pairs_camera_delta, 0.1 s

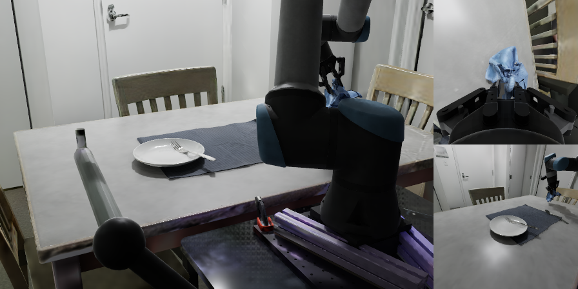R 387 -189 1526, 47 81 36, 88 -47 -10, 24. Camera 504, 0 -93 -36

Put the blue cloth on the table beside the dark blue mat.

position x=+4 y=+50 z=+3 grip=-24
